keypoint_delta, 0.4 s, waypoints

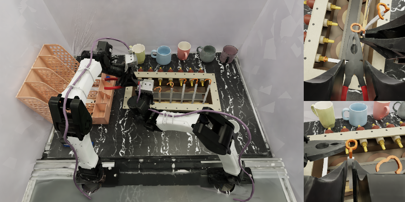R -30 677 473, 19 6 98, 98 1 -19, 9. L -94 638 490, 85 53 9, 12 -3 -99, 31. Camera 847, -2 86 51, 100 2 0

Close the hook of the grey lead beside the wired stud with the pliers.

R500500500509500497491500501 L502497498499497525505495471
